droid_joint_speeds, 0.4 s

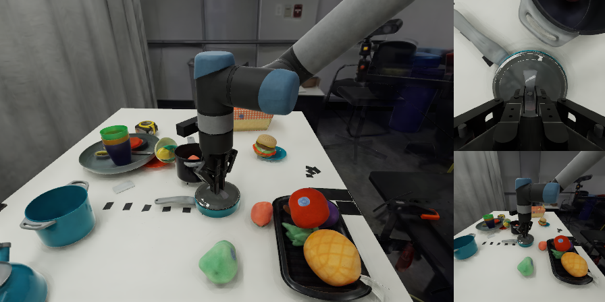R joints -206 -59 104 -134 -90 11, 596 -137 59, 0 0 -100, -60 -80 0, 12. Camera 547 338 427, 5 -87 -50, -100 -6 0

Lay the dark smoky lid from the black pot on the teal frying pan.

[0.00, 0.00, 0.00, 0.00, 0.00, 0.00, 0.40]
